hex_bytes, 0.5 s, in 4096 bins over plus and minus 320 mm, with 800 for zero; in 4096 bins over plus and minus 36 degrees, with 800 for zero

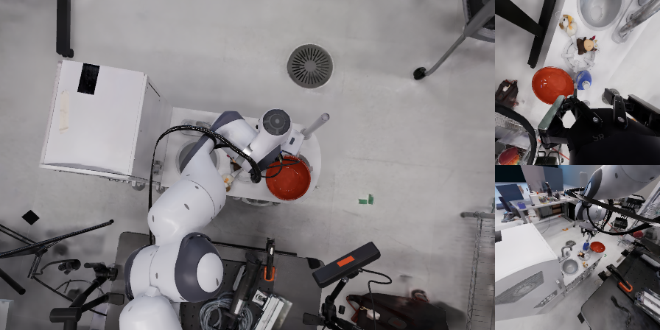R 73 1299 196, 0 100 -1, -34 1 94, 66. Camera 1474, 0 100 10, 100 0 0

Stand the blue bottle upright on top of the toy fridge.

8047D390A8128187FD6AA
